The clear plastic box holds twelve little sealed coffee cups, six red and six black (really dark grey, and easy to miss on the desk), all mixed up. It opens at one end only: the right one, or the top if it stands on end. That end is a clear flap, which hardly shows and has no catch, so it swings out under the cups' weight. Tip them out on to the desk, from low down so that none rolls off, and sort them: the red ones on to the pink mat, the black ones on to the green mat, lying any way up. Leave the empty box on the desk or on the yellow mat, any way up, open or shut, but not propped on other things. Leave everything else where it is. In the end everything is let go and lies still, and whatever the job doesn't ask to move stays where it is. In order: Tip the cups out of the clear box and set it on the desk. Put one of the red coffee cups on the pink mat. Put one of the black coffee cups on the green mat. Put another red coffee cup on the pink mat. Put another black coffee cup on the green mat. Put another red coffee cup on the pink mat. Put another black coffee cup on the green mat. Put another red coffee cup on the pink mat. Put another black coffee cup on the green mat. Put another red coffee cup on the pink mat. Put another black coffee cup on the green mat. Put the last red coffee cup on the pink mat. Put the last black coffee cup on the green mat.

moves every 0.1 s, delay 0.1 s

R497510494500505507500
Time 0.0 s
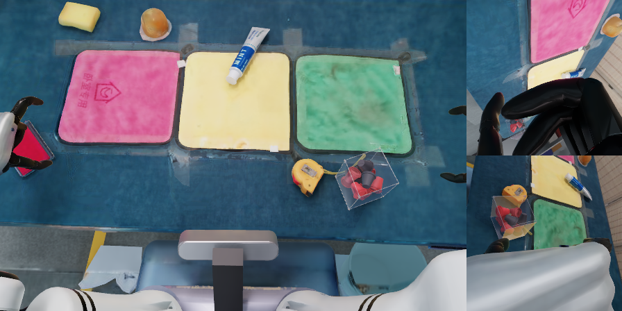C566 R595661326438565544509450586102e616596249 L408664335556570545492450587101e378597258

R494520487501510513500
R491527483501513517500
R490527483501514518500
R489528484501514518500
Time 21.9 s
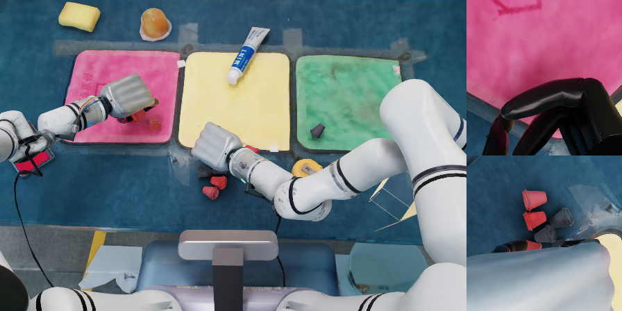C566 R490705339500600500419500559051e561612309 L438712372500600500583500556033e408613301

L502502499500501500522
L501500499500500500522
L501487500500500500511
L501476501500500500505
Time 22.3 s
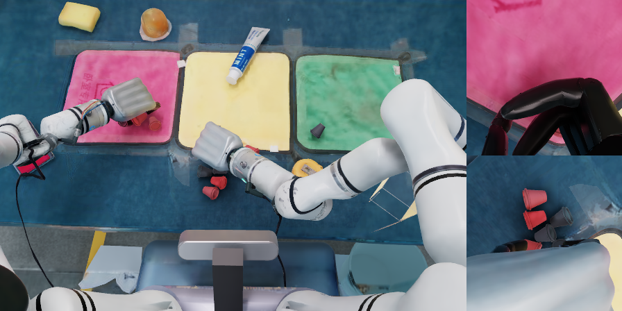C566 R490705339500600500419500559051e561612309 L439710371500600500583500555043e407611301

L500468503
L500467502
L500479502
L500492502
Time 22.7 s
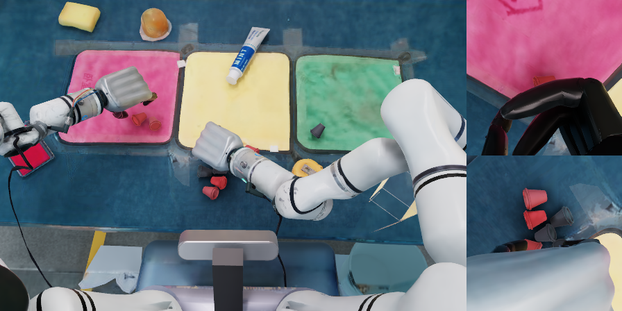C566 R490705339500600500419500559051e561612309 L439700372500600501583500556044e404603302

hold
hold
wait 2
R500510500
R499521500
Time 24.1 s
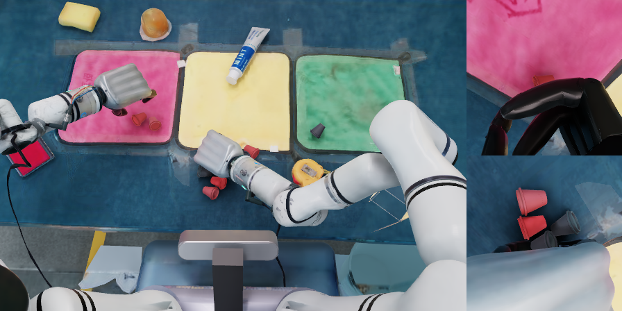C566 R490713338500600500419501559036e561617307 L440700371499600501584501554048e404601303

R511470509 L536500471499510499506
R525469516 L542500466499512499500
R540481525 L548500462499513499500
R548493528 L548499461500514499500
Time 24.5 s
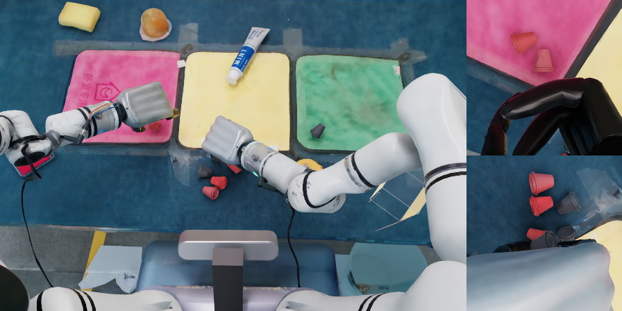C566 R499702344499600500419499559036e569608308 L456701357499600501592501539051e404599303

R554500529 L550500459499514499500
R553500529 L550502459499514500500
R545500525 L549506460499513499500
R538500522 L546509463499513499500
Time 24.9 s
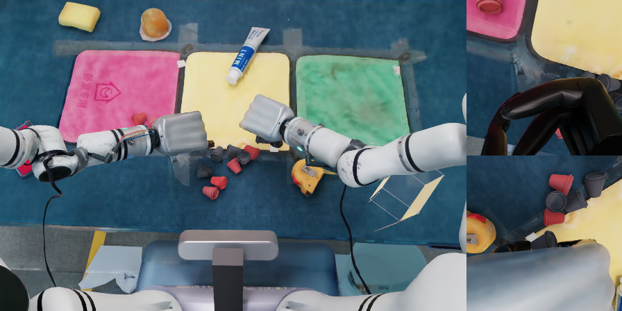C566 R521702356499600499420500560036e584604304 L479702338500600501599500516051e408601305

R519499512 L537510469498511499500
R506499504 L531509476499509499500
R498499500 L515506488500504500500
L505502496
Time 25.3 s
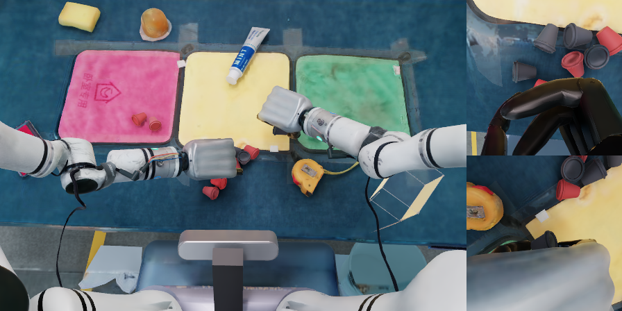C566 R525702358500600500419500559036e587604301 L489705330500600500600500506051e411605306

hold
hold
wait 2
R511500506 L500511499
R523500513 L500522499
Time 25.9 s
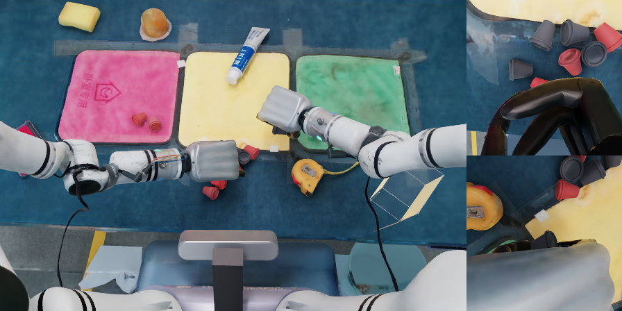C566 R525702359498600499420499559036e588603301 L489706330500600500600500507051e412607306

R538500522 L499524499
R544500525502499498490 L501519499
R545507525502498497490 L501511500501501500465
R539514523502497497490 L501506500500501500465
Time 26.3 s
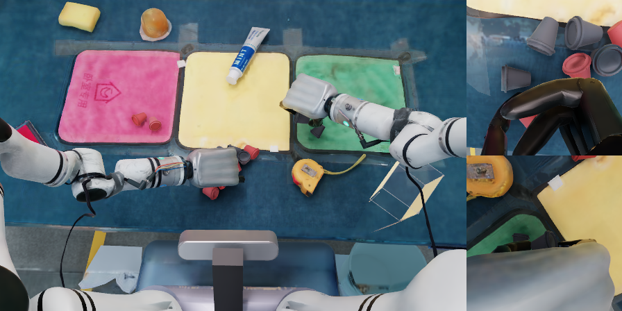C566 R543703368498600499421499562036e588604301 L489714330500600500600500507036e414612306

R521523512502497497490 L500501501500500500487
R506529503501497498490 L499500500500500500488
R498522498 L499494499500500500488
R499511498 L499488500500500500488
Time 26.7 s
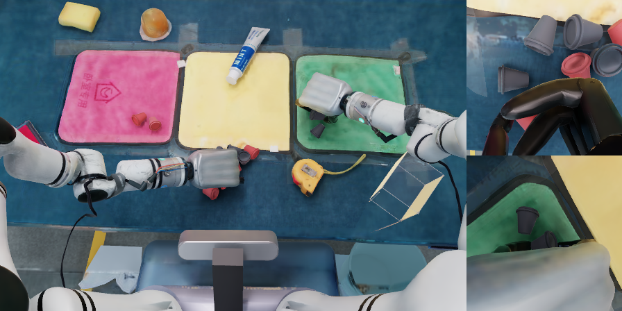C566 R549712372501600500420500559036e583612302 L489713330500600499600500506036e414611306

R499503499500500500522 L498483503500498500490
R500501499500500500522 L496482506501497500490
R500487500500500501510 L492481511500495500490
R500475500 L488482515500493501490
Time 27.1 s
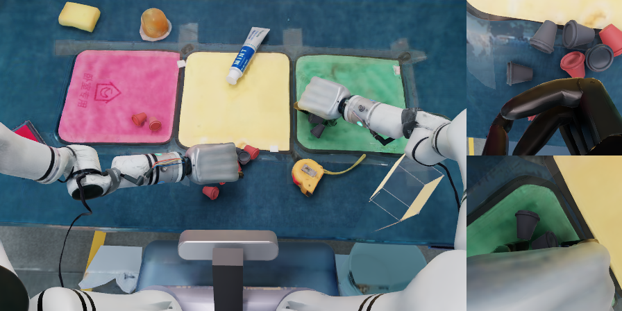C566 R548711371500600499419500559046e585611300 L487706332500600500599500510036e411607305

R490466496502508501500 L484485522500491500490
R482468491503514502500 L481491524499490500490
R483480488499512505500 L487496517501494500490
R481490489499511506493 L489498515500495500490
